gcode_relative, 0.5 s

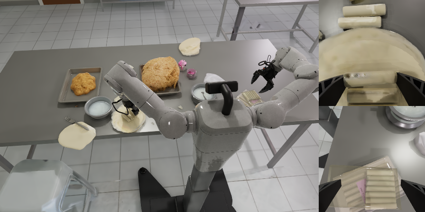R 410 -433 172, -6 44 -90, 99 14 0, 89. L 388 393 60, 10 -14 -99, -82 -57 -1, 77. Camera -529 318 1125, 66 -7 -75, -11 -99 0

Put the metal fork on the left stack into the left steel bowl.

T1 G91 G1 X0.0 Y0.0 Z0.0 A0.0 B0.0 C0.0 S89.8
T2 G91 G1 X-0.2 Y0.2 Z-1.5 A-0.1 B0.2 C0.0 S89.8
